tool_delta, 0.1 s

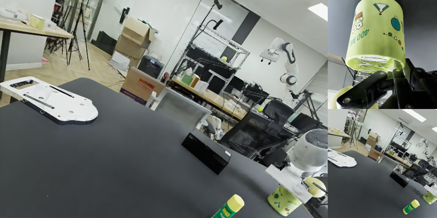R 719 259 508, 59 72 35, -57 7 82, 8. Camera 355, 19 35 92, 88 -47 0

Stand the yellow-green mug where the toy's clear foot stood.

R487509509499497500492
